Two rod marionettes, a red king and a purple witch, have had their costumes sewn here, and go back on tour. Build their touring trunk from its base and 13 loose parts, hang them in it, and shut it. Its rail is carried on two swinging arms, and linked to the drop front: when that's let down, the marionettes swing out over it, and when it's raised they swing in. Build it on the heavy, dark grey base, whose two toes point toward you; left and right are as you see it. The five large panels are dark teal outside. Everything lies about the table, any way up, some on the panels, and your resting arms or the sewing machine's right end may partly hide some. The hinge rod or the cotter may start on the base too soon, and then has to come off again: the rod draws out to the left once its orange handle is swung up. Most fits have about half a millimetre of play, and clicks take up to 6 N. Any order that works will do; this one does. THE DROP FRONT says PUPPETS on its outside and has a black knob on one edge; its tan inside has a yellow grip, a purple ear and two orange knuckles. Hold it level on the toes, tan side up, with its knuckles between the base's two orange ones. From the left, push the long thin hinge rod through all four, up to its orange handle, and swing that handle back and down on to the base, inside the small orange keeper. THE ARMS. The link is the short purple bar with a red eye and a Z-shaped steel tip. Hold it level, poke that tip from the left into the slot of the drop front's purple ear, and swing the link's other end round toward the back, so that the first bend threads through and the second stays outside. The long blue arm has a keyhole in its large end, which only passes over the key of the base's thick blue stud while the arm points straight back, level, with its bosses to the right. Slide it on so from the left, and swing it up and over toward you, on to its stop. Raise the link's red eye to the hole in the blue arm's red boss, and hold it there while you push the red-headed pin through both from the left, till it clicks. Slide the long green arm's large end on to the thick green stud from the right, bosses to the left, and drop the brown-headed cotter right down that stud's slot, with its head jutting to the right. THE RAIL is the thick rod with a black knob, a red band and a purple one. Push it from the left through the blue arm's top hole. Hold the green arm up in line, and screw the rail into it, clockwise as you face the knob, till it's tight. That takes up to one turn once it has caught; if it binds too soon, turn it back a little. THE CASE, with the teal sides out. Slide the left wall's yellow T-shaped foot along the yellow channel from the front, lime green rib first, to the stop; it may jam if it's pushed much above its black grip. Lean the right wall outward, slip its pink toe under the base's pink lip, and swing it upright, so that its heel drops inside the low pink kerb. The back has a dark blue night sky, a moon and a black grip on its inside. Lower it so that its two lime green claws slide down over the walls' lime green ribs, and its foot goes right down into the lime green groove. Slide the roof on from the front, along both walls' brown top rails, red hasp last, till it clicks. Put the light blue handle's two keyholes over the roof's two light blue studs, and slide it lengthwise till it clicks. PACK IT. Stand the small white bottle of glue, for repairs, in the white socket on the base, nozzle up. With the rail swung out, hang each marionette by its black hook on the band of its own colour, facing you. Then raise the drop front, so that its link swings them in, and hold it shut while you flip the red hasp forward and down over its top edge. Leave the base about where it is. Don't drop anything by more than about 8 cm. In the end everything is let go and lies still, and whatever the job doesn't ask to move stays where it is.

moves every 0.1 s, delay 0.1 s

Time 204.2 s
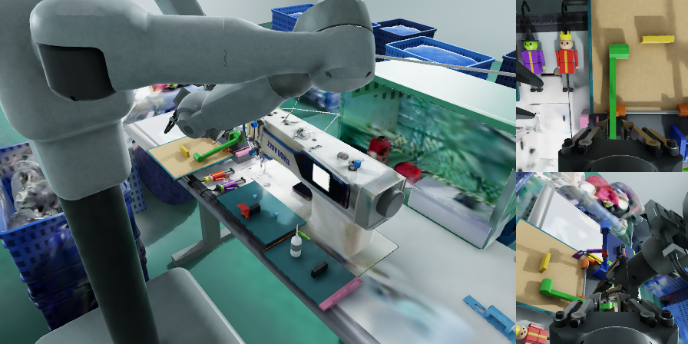C535 R468630500496551586557430544025e529542383 L475658521509599508440499580020e419511533

L501511500
L501509501e499511505
L501508501e497510505
L500506501
L500504501
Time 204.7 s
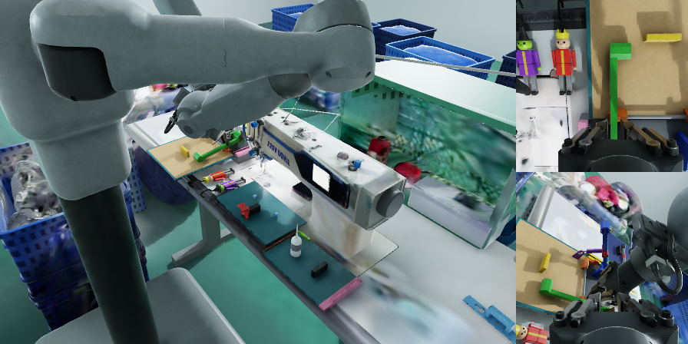C535 R468630500496551586557430544025e529542383 L475664520509599508440499580020e420516534

L501504501
L501505501
L501505501
L501503500
hold
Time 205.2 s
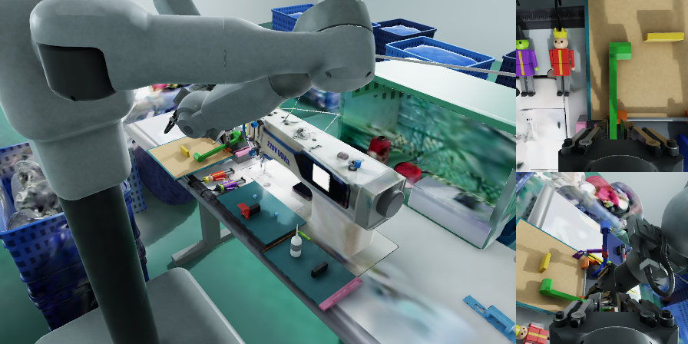C535 R468631500496551586557430544025e529542383 L475666521509599508440499580020e421518534

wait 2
L501501500501500499494
L501501500500500499494
L499500499500500500489
L499500499500500500491
L499500500500500500493
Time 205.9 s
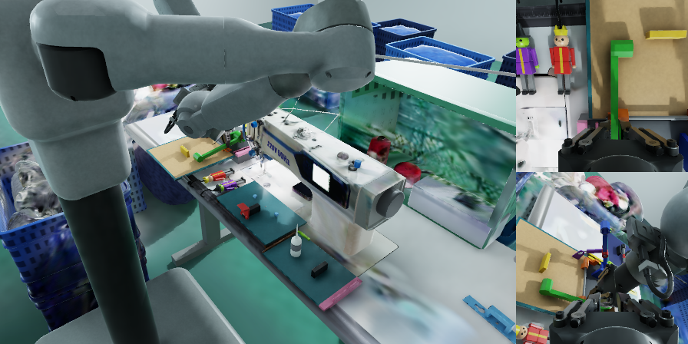C535 R468631500496551586557430544025e529542383 L476666521510599509440499580012e421518534

L499500500500500500494
L499500500500500500495
L500500500500500500495
L500500500500500500504
hold
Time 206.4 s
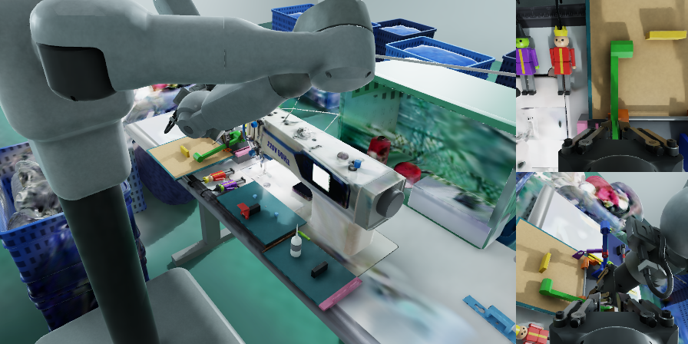C535 R468631500496551586557430544025e529542383 L476666521510599509440499580010e421518534

hold
hold
R501500500 L500494500499500501508
R501500501 L500489500498500502500
R501501502 L501485501498500503500
R501502503 L503484502498499503500
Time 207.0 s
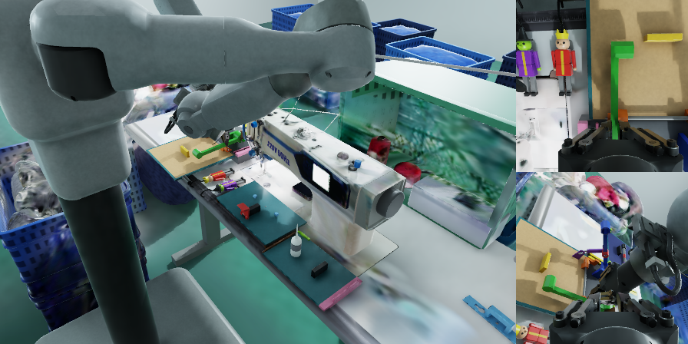C535 R469631500496551586557430544025e529542384 L475664520508599507440499580010e420517534

R500504506 L505484504498499503500
R500504508e499499513 L507484505498500502500e493495502
R499505511e498499516 L509485507499500502500e494497503
R499505512 L509487507
R499505510 L509489507500499500500
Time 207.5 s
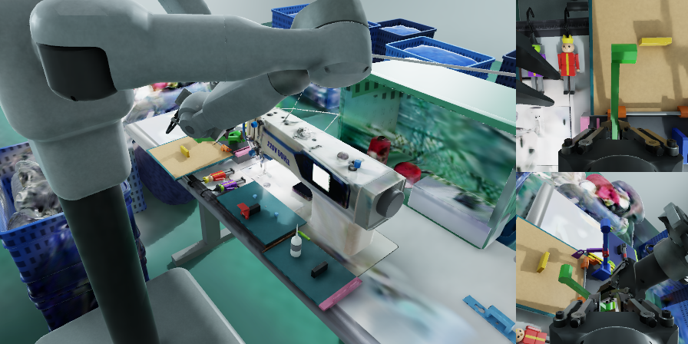C535 R469633503496551586557431544025e528542387 L475658521502600503441499580010e419514534

R499504508 L509491507499499500500
R500503507 L509493507
R500502507 L509493507500500500500
R499502506 L508493506
R499502505 L509493507
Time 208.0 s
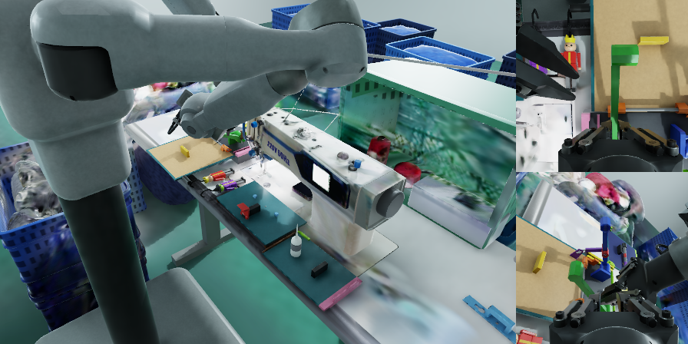C535 R469635506497551586556430544025e528544391 L477656521499600500440500580010e418513534

R499503505e498498509 L509493507501499500500
R499502505e499497509 L509494506
R500501503 L508495506
L506496505
L506496505
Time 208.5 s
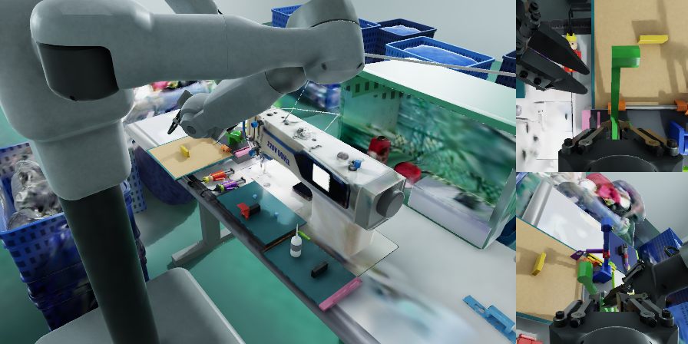C535 R468636508496551586557431544025e527544394 L478654522498600500440499580010e419513533

L506496505
L506497505
L504498504
L504499503
L503499503
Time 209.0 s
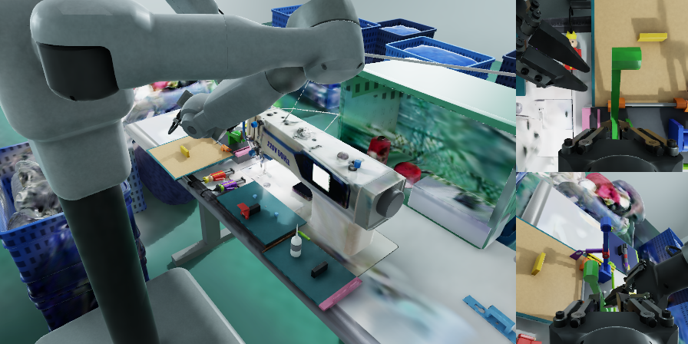C535 R468636508496551586557430544025e527544394 L478654523498600500440499580010e419512533

L503499503
L503499502
L502499502
L502499502
L502500501
L501500501
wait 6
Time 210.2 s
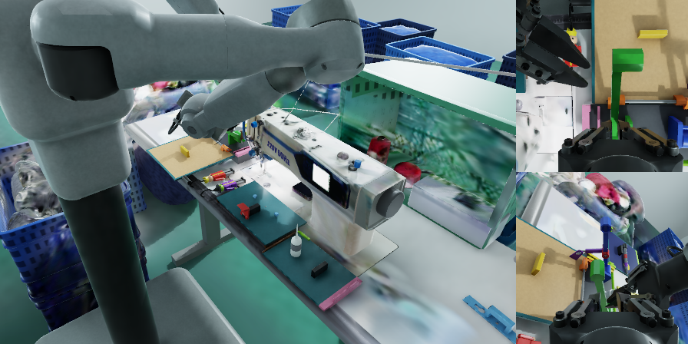C535 R468636508496551586557430544025e527544395 L479653523499600501440499580010e419512533

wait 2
R496508504503500496500
R493515508506500492500
R488522506505499493500
R489516502502499496500
R494511504
R497506508e496500514
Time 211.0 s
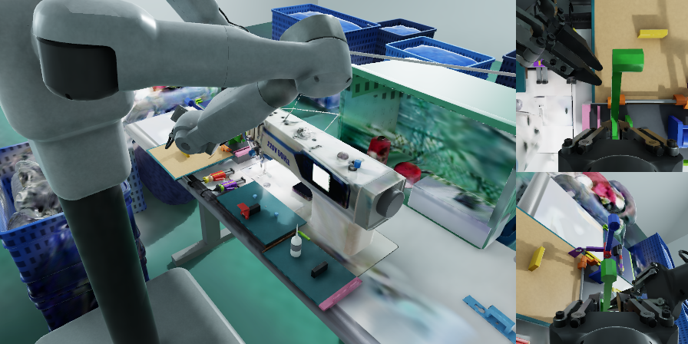C535 R467641511501545589550423539025e525552401 L479653523499600501440499580010e419512533

R499505510e496498514
R498503508
R498502506
R498502505
R498503505
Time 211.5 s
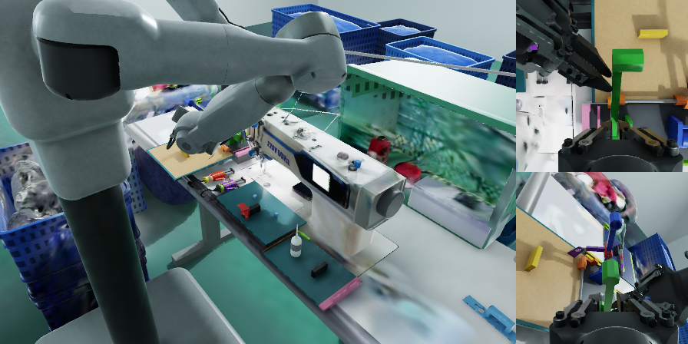C535 R467643515501545589550422539025e524552405 L479653523499600501440499580010e419512533

R498503506
R498503505
R497501503
R497501501
R498500500
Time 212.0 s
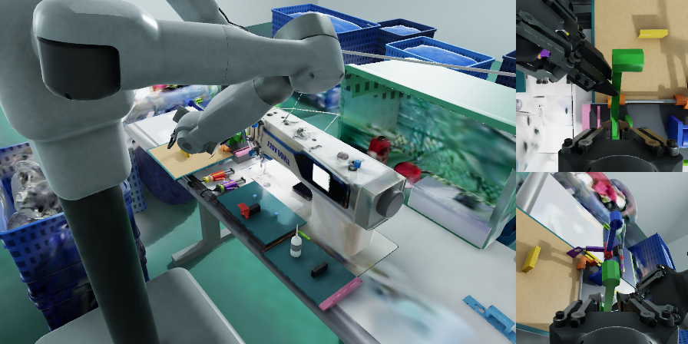C535 R467644517501545589550422538025e523553406 L479653523499600501440499580010e419512533

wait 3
R499500500500500500494
R499500500500500500494
R499500500500500500488
R499500500500500500489
R500500500500500500490
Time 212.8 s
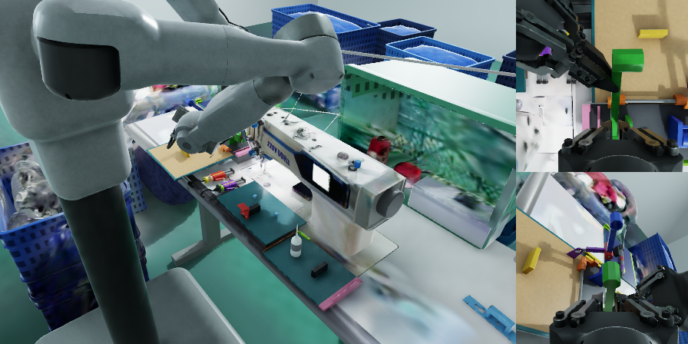C535 R467644517501545589550422539015e523553406 L479653523499600501440499580010e419512533

R500501500500500500493
R499501500500500500493
R499501500500500500495
R500500500500500500504
hold
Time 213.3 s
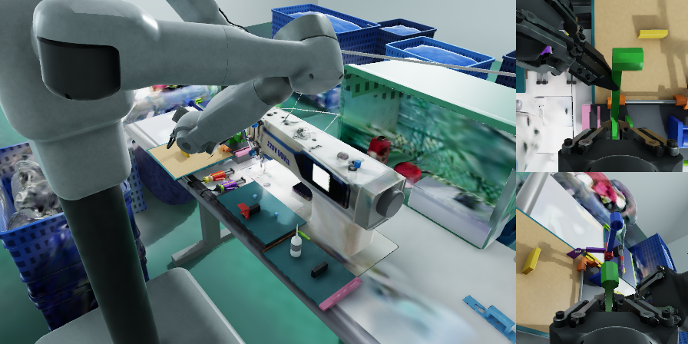C535 R466644517501545589550422538012e523553407 L479654523499600501440499580010e419512533

hold
hold
hold
L500500500500500500514
L500500500500500500510
L500500500500500500506
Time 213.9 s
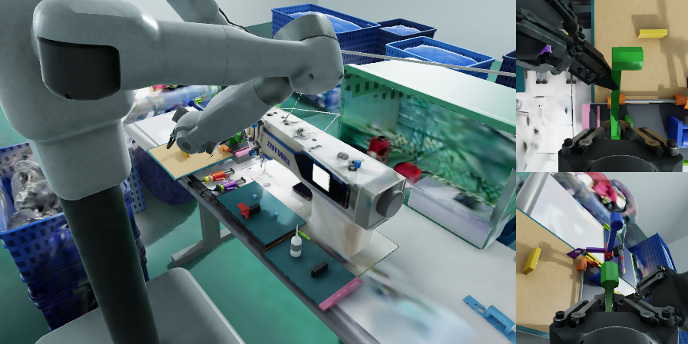C535 R466644517501545589550422539012e523553407 L479654524499600501440499580016e419512533

hold
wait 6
R501498501498500502500 L500492499
R503497502497500504500 L500485499
R504494503497500504500 L500484500
R504496502 L499491499
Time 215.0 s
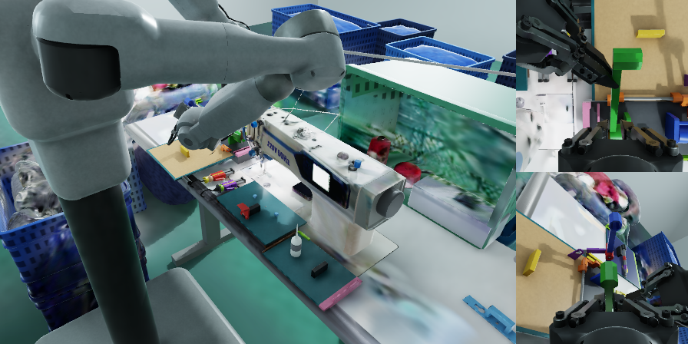C535 R467644517499548588552425541012e523551406 L480650524500600502440498580020e418510533

R504497501499500502500 L499493499
R503497501 L498493498
R504497502499501502500 L499492499
R503497502 L499493498
R503497501499500502500 L499494499
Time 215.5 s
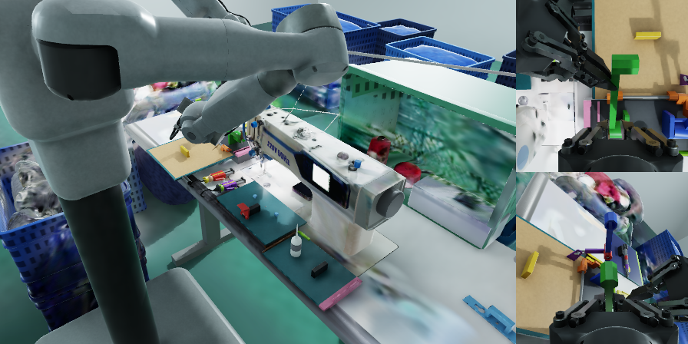C535 R467643518498550587555428543012e524549405 L480646524500600502440498580020e416507533

R503498501 L499494499
R503497501499500501500 L499494499
R502498501 L499495498
R502498501 L499497498
R502499501
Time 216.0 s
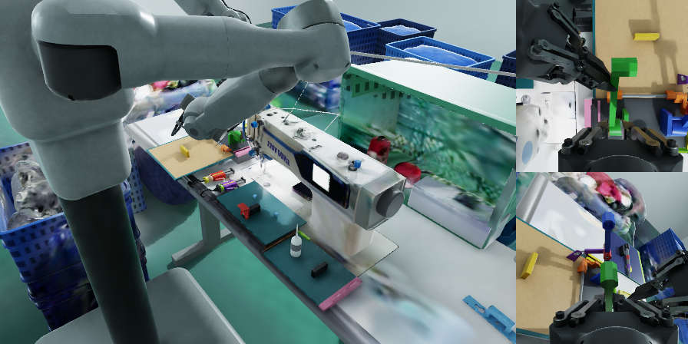C535 R468642518496551586556430544012e525547404 L480644524500600502440498580020e415506532

R502499501
R501499501
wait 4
L504502503498497499500e498504503
L515507512495488495500e494513509
L528514529492476489500e488525516
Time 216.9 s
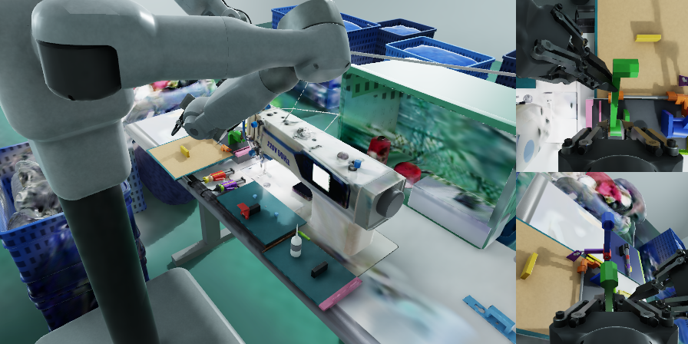C535 R468642518496551586556430544012e525547404 L481643524501600499437501578020e414507534

L535520551491464485500e482535522
L532523578491456484500e477543524
L520526606492450483500e472548523
L498528631496447483500e467548520
L469529644500447486500e464546517
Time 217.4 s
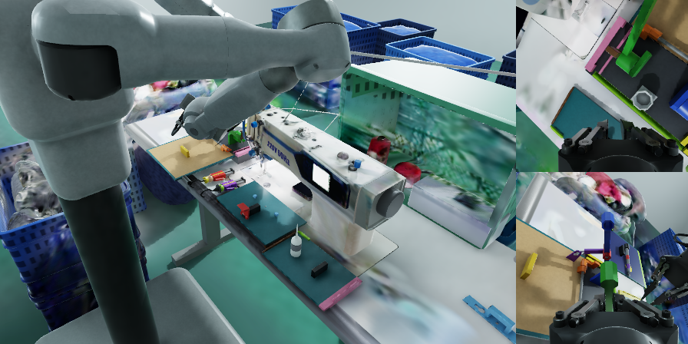C535 R468642518496551586556430544012e525547404 L494653560532595495407532516020e403525543

L445527642503451489500e464541512
L431521627505457491500e468533508
L432514598505467494500e474524504
L453507560504480498500e484515502
L481503525502492500500e495507501
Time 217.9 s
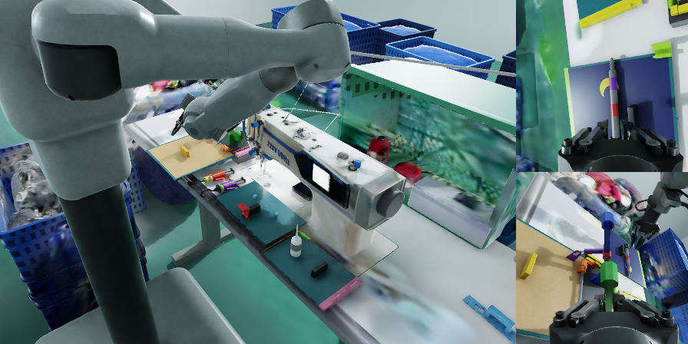C535 R468642518496551586556430544012e525547404 L466662619540587528426548454020e388541549

L498501505
hold
L500502499
L500502499
L500502499
L500502499
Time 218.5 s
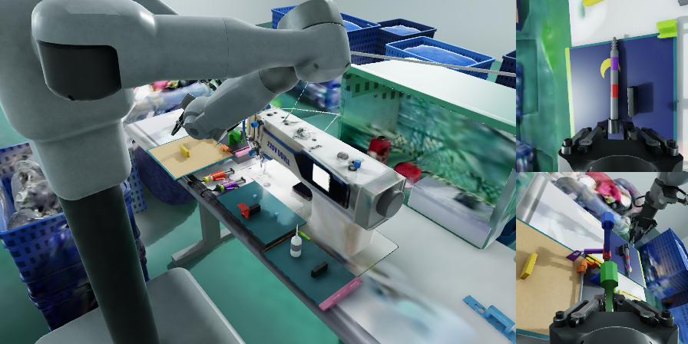C535 R468642518496551586556430544012e525547404 L464662623539587530428549451020e387543549

hold
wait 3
L504508503
L507515505
L508517505
L504508505
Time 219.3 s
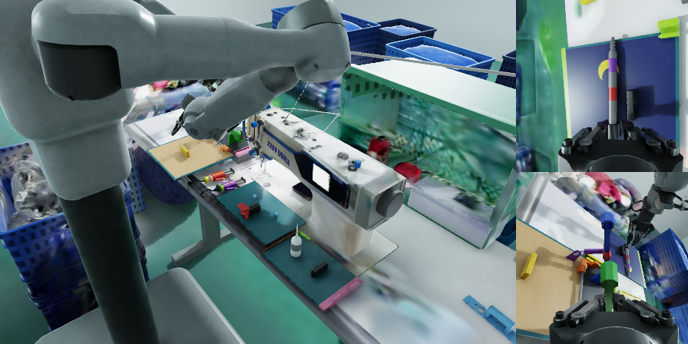C535 R468642518496551586556430544012e525547404 L465667623538587530428549451020e390546548

L503506505
L504506504
L505508502
L504506503
L503505503
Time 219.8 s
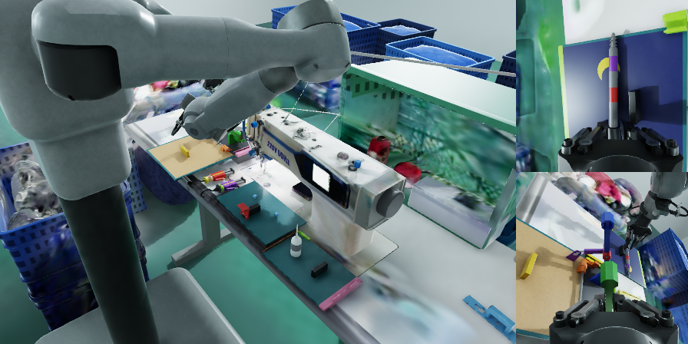C535 R468642518496551586556430544012e525547404 L467671625538587530428549451020e394551547

L502504502
L502504502
L503504501
L503504501
L502502501
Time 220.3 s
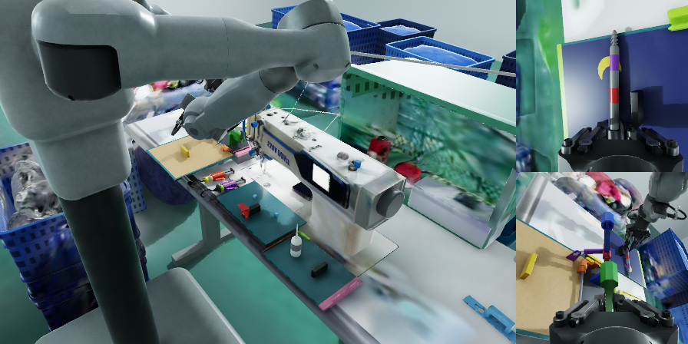C535 R468642518496551586556430544012e525547404 L468673626538587531428549451020e396554546

hold
hold
hold
hold
hold
L500500499500501499481
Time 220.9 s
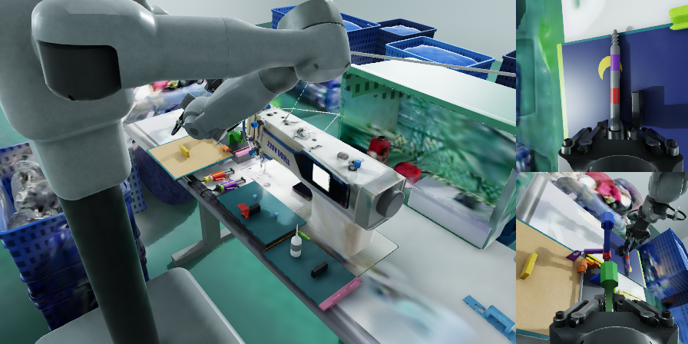C535 R468642518496551586556430544012e525547404 L469673626539587530428549451020e397555545

L500500499500501499481
L498500500500500500489
L498500501500500500489
L498500501500500500489
hold
hold
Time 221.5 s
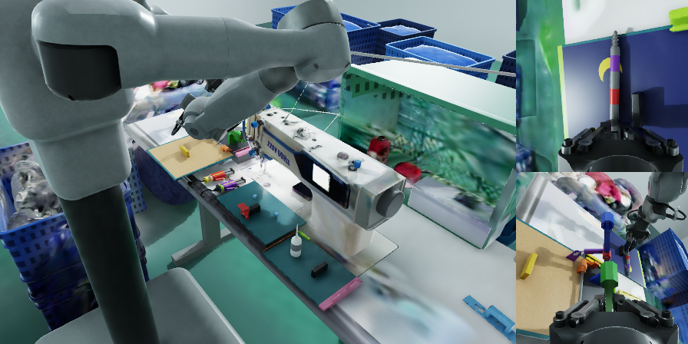C535 R468642518496551586556430544012e525547404 L469673626539587530428550451012e397554546

hold
hold
L501493500
L501485500
L501479501
L501478501
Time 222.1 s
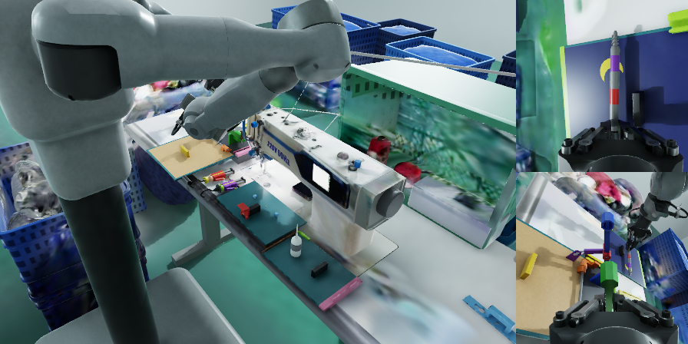C535 R468642518496551586556430544012e525547404 L469670626539587530428549451012e395552546

L492482490499500501490
L483483479499500502490
L482487477
L485488473498500501490
L484486472497500502490
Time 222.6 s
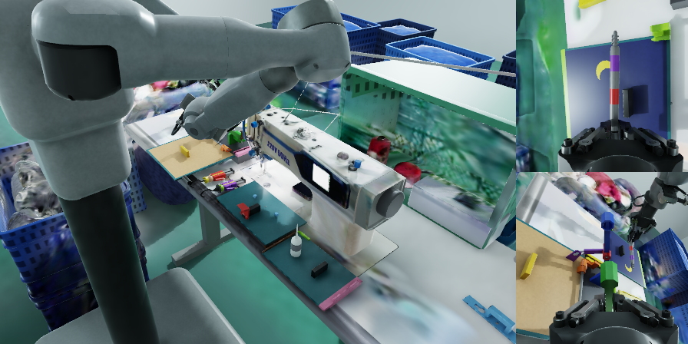C535 R468642518496551586556430544012e525547404 L463663621537588530427548451012e386541549

L486487478498500502490
L486487478498500502490
L482486474498500502490
L486489481
L487489479498501501490
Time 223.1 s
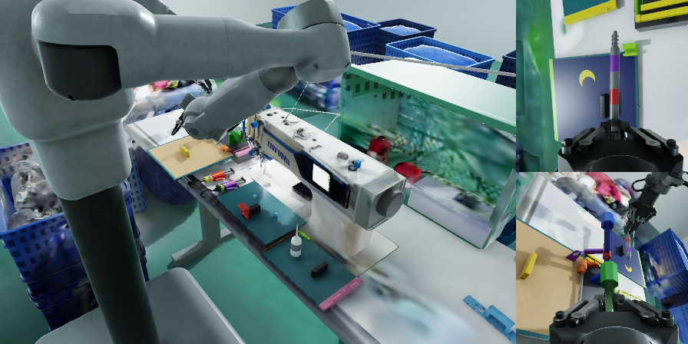C535 R468642518496551586556430544012e525547404 L453656609534590527426543448012e372532549

L483486476497500502490
L488489484
L489490483499500502490
L484487479499500503490
L481485475498500502490
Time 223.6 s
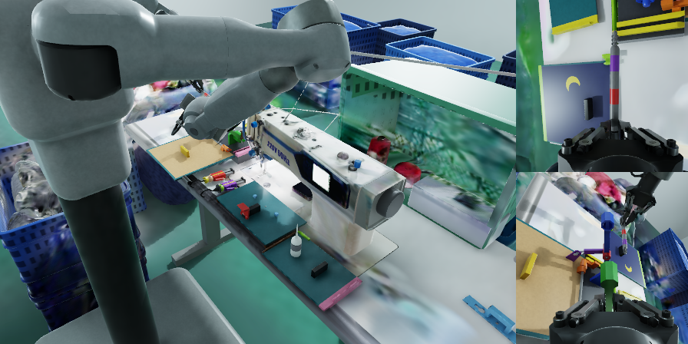C535 R468642518496551586556430544012e525547404 L447652600531592524424539447012e363528547

L482486475497500502490
L483486477497500502490
L485486479498500502490
L485487480498500502490
L486488480498500502490
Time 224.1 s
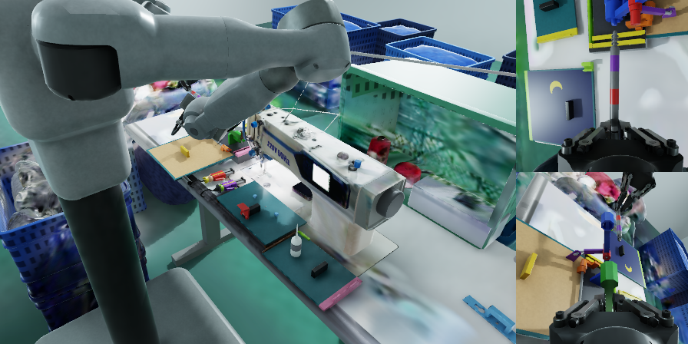C535 R468642518496551586556430544012e525547404 L437645589526594520423533446012e350526544

L487489482498499502490
L488489482498499502490
L489490484498500502490
L490491485498500502490
L491491487
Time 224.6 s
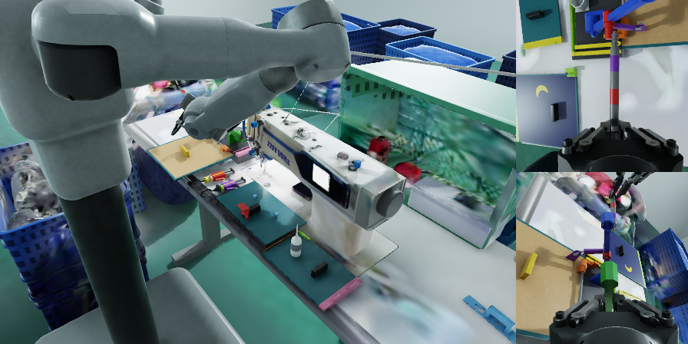C535 R468642518496551586556430544012e525547404 L429640579522596516422527444012e339527540

L491491488499499502490
L492493488498499502490
L494493491498500502490
L496496495
L497496496
